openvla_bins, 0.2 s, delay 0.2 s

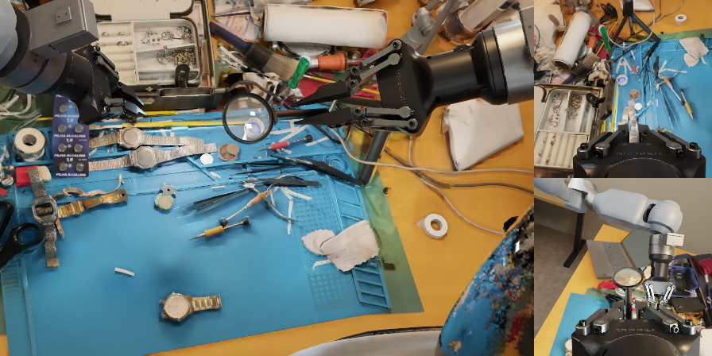R 36 -65 709, -94 20 28, -17 -97 15, 15. L -164 -88 906, 38 18 91, 22 94 -27, 11. Camera 947, 20 -45 -87

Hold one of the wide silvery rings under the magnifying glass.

128 128 128 128 128 128 0 118 102 154 123 105 142 26
